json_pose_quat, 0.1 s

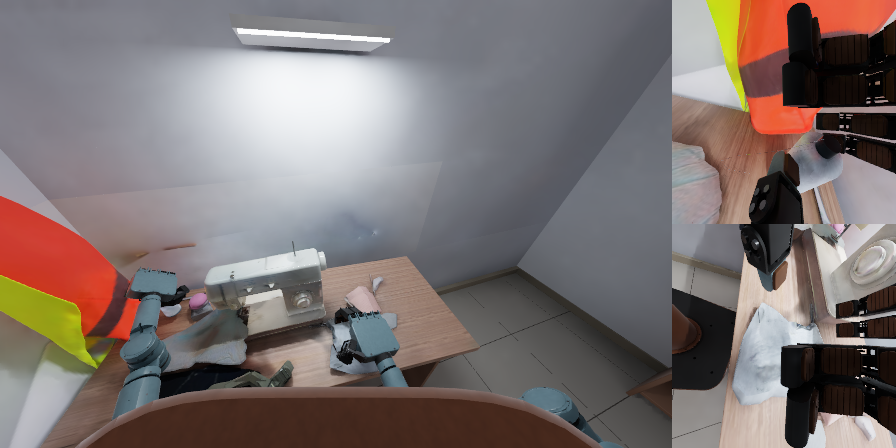R 333 -20 109, -5 39 -92, -99 11 10, 82, tips -74 -62 116, -96 -156 118, -73 -169 115, -14 -82 62, 5 -92 52. L 467 638 129, -27 56 -78, 67 69 27, 39, tips -69 77 104, -79 133 114, -52 132 110, -12 82 59, 8 92 53. Base. Camera 54 0 710, 84 0 -55, 0 -100 -1
{"right": {"position": [0.333, -0.020, 0.109], "rotation": [0.113, -0.646, 0.736, 0.168], "gripper": 0.082, "thumb": [-0.074, -0.062, 0.116], "index": [-0.096, -0.156, 0.118], "middle": [-0.073, -0.169, 0.115], "ring": [-0.014, -0.082, 0.062], "little": [0.005, -0.092, 0.052]}, "left": {"position": [0.467, 0.638, 0.129], "rotation": [0.234, -0.313, -0.890, -0.234], "gripper": 0.039, "thumb": [-0.069, 0.077, 0.104], "index": [-0.079, 0.133, 0.114], "middle": [-0.052, 0.132, 0.110], "ring": [-0.012, 0.082, 0.059], "little": [0.008, 0.092, 0.053]}, "base": [0.000, 0.000, 0.000]}

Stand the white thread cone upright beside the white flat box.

{"right": {"rotation": [0.113, -0.646, 0.736, 0.167], "gripper": 0.083, "thumb": [-0.073, -0.062, 0.116], "index": [-0.096, -0.155, 0.118], "little": [0.005, -0.092, 0.053]}, "left": {"position": [0.467, 0.638, 0.124], "gripper": 0.037}}
